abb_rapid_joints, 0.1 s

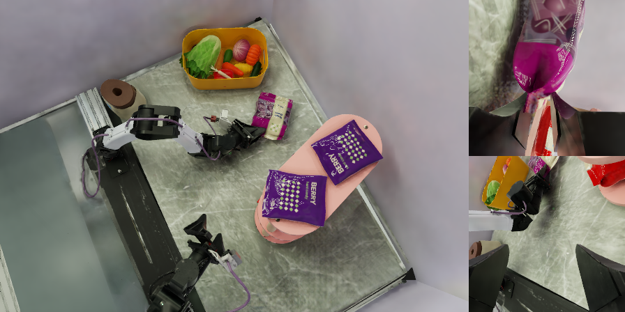R joints 29 35 38 -20 0 43, 218 -148 248, 82 48 -30, 19 -74 -65, 83. L joints -30 134 63 53 -42 -104, 531 118 41, 94 26 -22, 20 10 97, 21. Camera 220 -285 1372, 13 26 -96, 90 -45 0
T_ROB_R: MoveAbsJ [28.7,35.0,38.0,-20.4,-0.4,42.9], vmax, fine, tool0;
T_ROB_R: g_MoveTo 83.5;
T_ROB_L: MoveAbsJ [-29.9,133.9,63.3,52.7,-42.3,-104.2], vmax, fine, tool0;
T_ROB_L: g_MoveTo 20.6;

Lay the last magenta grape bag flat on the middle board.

T_ROB_R: g_MoveTo 85.1;
T_ROB_L: MoveAbsJ [-28.4,134.6,65.1,48.9,-42.2,-102.1], vmax, fine, tool0;
T_ROB_L: g_MoveTo 7.8;
